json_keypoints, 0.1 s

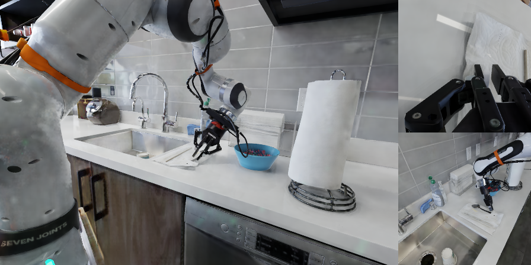R 487 148 201, -64 10 -76, -44 77 47, 19. Camera 19 -429 460, 62 75 -21, 78 -63 3
{"arm": {"points": [564.1, 136.4, 291.9, 495.2, 133.0, 191.9, 478.4, 162.6, 209.9]}}

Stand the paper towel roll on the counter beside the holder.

{"arm": {"points": [564.1, 136.2, 292.1, 495.1, 133.0, 192.2, 478.4, 162.1, 209.9]}}
